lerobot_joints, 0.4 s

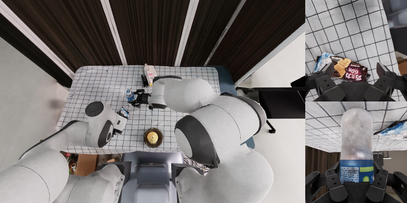R joints 16 29 11 -125 115 129 -22, 505 150 109, 21 92 -34, -97 23 0, 61. L joints -3 -26 -7 -174 -7 149 59, 295 205 121, 0 -1 -100, -95 31 -1, 85. Camera 144 -22 865, 40 2 -91, 3 -100 -1
{"right_j1.pos": 15.6, "right_j2.pos": 28.6, "right_j3.pos": 10.7, "right_j4.pos": -124.9, "right_j5.pos": 115.0, "right_j6.pos": 128.7, "right_j7.pos": -21.8, "right_grip.pos": 72, "left_j1.pos": -3.2, "left_j2.pos": -25.8, "left_j3.pos": -7.1, "left_j4.pos": -174.1, "left_j5.pos": -6.5, "left_j6.pos": 148.5, "left_j7.pos": 58.7, "left_grip.pos": 100}

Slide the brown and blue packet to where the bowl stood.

{"right_j1.pos": 15.5, "right_j2.pos": 27.6, "right_j3.pos": 11.0, "right_j4.pos": -125.3, "right_j5.pos": 114.7, "right_j6.pos": 129.0, "right_j7.pos": -21.1, "right_grip.pos": 24, "left_j1.pos": 10.0, "left_j2.pos": -11.4, "left_j3.pos": 2.3, "left_j4.pos": -168.0, "left_j5.pos": 1.1, "left_j6.pos": 156.4, "left_j7.pos": 68.3, "left_grip.pos": 100}
